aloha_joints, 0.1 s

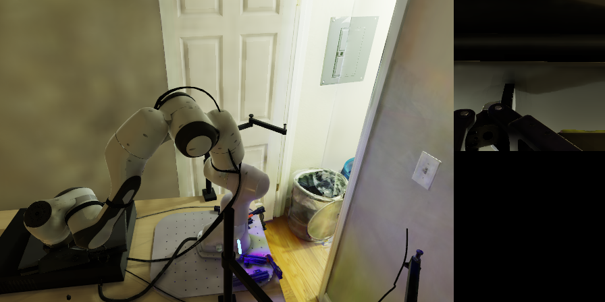R joints 48 -22 147 -119 -22 132 112, 573 72 127, 8 -46 -88, 98 18 0, 83. Camera 140 842 954, -11 -85 -52, -99 13 0
[0.841, -0.392, 2.557, -2.077, -0.377, 2.311, 1.951, 0.99]

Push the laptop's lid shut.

[0.844, -0.426, 2.550, -2.085, -0.361, 2.365, 1.956, 0.99]
